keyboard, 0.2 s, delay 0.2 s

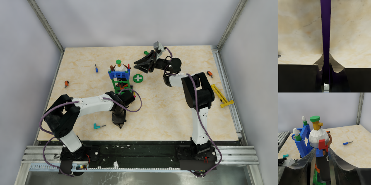R -41 705 572, -96 -26 9, 6 13 99, 24. L -140 934 315, 2 100 2, 100 -2 -4, 4. Camera 946, -3 87 49, 100 4 0

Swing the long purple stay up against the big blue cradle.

R> x1 L> a1 r17 s1 i5 x4
